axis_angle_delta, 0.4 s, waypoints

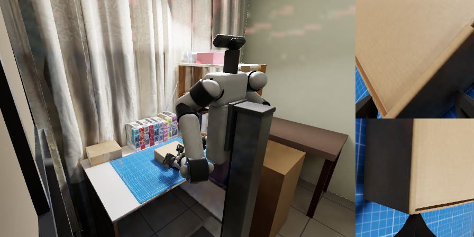R 302 -105 66, 63 44 -64, 69 4 72, 0. L 296 97 45, 81 -20 -56, -53 -64 -55, 65. Camera -440 664 679, 71 -62 -34, -66 -76 0

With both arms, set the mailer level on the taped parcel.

right position: -0.7 0.8 -0.1; rotation: 0.72 0.62 0.31 1.9
left position: -0.4 -0.8 -0.1; rotation: -0.64 0.38 -0.67 2.0
